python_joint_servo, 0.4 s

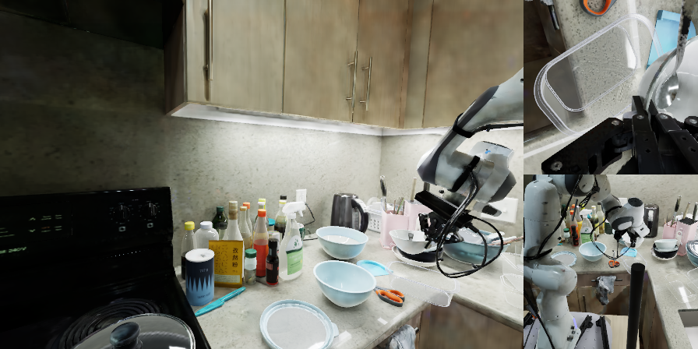R joints -30 12 -3 -129 38 159 29, 516 -337 172, 40 -3 -92, 92 -6 40, 5. Camera 135 470 459, 88 -46 -10, -46 -89 2
arm.servo_j([-0.530, 0.217, -0.058, -2.254, 0.656, 2.773, 0.500])
arm.gripper.move(0.005)

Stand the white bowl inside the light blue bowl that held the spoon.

arm.servo_j([-0.351, 0.202, 0.021, -2.197, 0.619, 2.541, 0.093])
arm.gripper.move(0.000)
